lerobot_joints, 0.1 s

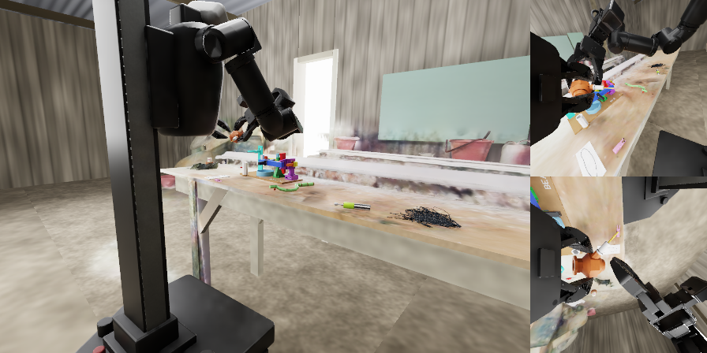R joints -33 -14 35 -100 25 -31 84, 368 113 213, -8 74 -67, 25 66 70, 58. L joints 118 80 84 -149 -42 -2 -6, 306 113 228, 47 -73 -50, -10 51 -85, 28. Camera -577 -840 258, 76 62 -18, 63 -77 0
{"right_j1.pos": -32.8, "right_j2.pos": -14.2, "right_j3.pos": 34.5, "right_j4.pos": -99.8, "right_j5.pos": 25.4, "right_j6.pos": -31.3, "right_j7.pos": 83.8, "right_grip.pos": 63, "left_j1.pos": 117.5, "left_j2.pos": 79.5, "left_j3.pos": 84.3, "left_j4.pos": -148.9, "left_j5.pos": -42.0, "left_j6.pos": -2.2, "left_j7.pos": -6.5, "left_grip.pos": 31}

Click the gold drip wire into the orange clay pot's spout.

{"right_j1.pos": -32.8, "right_j2.pos": -14.2, "right_j3.pos": 34.5, "right_j4.pos": -99.8, "right_j5.pos": 25.4, "right_j6.pos": -31.3, "right_j7.pos": 83.8, "right_grip.pos": 48, "left_j1.pos": 117.2, "left_j2.pos": 78.0, "left_j3.pos": 84.8, "left_j4.pos": -149.0, "left_j5.pos": -41.6, "left_j6.pos": -3.7, "left_j7.pos": -5.8, "left_grip.pos": 31}
